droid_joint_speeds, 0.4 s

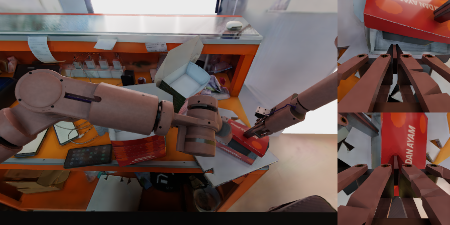R joints 16 37 -4 -114 94 68 22, 391 -273 122, 24 24 -94, 82 -57 6, 0. L joints -22 123 17 -49 -96 51 -69, 391 -188 87, 35 -38 -86, -59 -80 12, 0. Torso joints 81. Base. Head 0 46. Camera 58 0 575, 69 0 -72, 0 -100 0

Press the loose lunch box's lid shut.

[-0.02, 0.01, -0.01, -0.01, -0.03, -0.02, 0.03, 1.00, 0.00, 0.00, 0.00, 0.00, 0.00, 0.00, 0.00, 1.00, 0.000, 0.000, 0.000, 0.000, 0.00, 0.00]
